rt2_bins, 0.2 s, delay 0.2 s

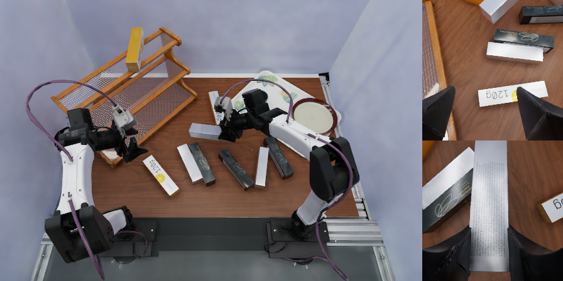R 333 -30 145, 18 79 -58, 96 -27 -6, 38. L 259 252 217, 48 -75 -45, -84 -54 -1, 79. Camera -168 16 966, 49 -1 -87, 0 -100 1

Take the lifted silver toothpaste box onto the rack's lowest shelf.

0 123 139 127 136 126 153 255 127 104 110 125 126 103 19
